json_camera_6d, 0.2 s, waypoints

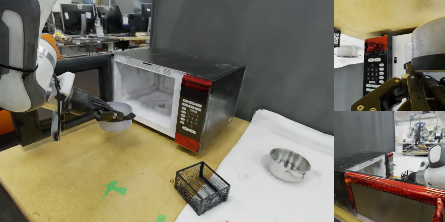R -154 15 665, 77 32 56, -41 -42 81, 5. Camera 458, 8 -90 -43
{"arm": {"position": [-0.154, 0.015, 0.665], "rotation": [-0.490, 0.850, 0.194, -0.410, -0.421, 0.809], "gripper": 0.005}}

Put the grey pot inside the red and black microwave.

{"arm": {"position": [-0.155, 0.016, 0.668], "rotation": [-0.492, 0.848, 0.198, -0.406, -0.424, 0.809], "gripper": 0.000}}
